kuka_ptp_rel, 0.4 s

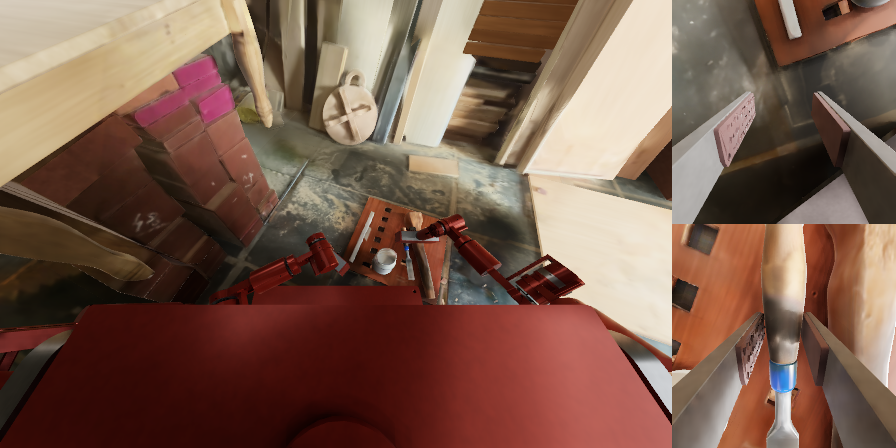R joints 135 -71 -138 -49 36 60 23, 543 -344 89, 34 -1 -94, -2 -100 0, 29. L joints -101 -112 153 -72 4 86 -22, 398 13 180, 16 -15 -98, -68 -73 0, 45. Torso joints 160. Base. Camera 115 2 928, 53 0 -85, 0 -100 0

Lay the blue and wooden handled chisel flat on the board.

R: PTP_REL {A1 -0.15, A2 -0.84, A3 -0.38, A4 1.40, A5 -0.64, A6 -1.41, A7 0.31}
R: GRIP(0.0)
L: GRIP(45.5)
SET_base({forward 0.0, left 0.0, turn_left 0.18})
